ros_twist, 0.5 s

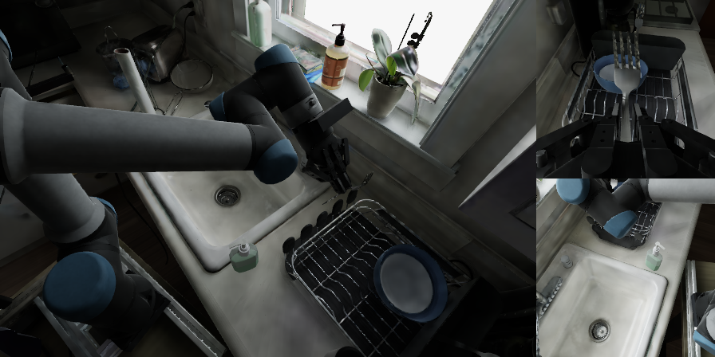R 443 -340 289, -19 -73 -66, -97 23 2, 14. Camera 83 -382 744, 50 32 -80, 54 -84 0

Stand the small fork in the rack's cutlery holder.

twist: {linear: {x: -0.013, y: -0.159, z: 0.002}, angular: {x: -0.15, y: 0.04, z: -0.19}}
gripper: {position: 0.000}
